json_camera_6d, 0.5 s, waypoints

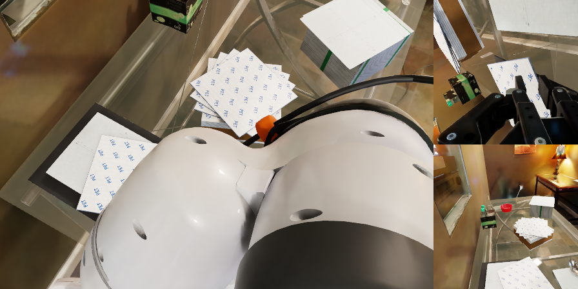R -141 180 719, 25 -49 84, -50 68 54, 22. Camera 801, 6 -45 -89
{"arm": {"position": [-0.141, 0.180, 0.719], "rotation": [0.831, 0.551, 0.078, -0.498, 0.676, 0.543], "gripper": 0.022}}

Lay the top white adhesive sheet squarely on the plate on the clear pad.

{"arm": {"position": [-0.189, 0.181, 0.722], "rotation": [0.986, 0.164, -0.018, -0.118, 0.778, 0.617], "gripper": 0.022}}
